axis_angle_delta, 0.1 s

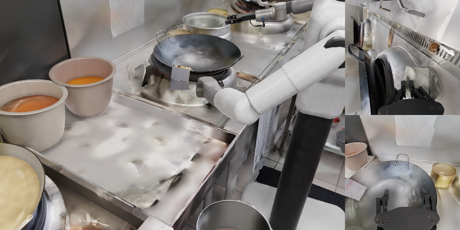R 489 -480 346, 95 18 -24, 18 -98 -2, 70. L 394 -151 123, -4 -89 -46, -22 46 -86, 9. Camera 69 1132 875, 34 -75 -56, -91 -42 0

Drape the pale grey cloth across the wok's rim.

right position: 0.0 0.0 0.0; gripper: 7.1
left position: 0.1 -0.1 -0.2; rotation: -0.29 0.23 0.93 0.2; gripper: 0.0
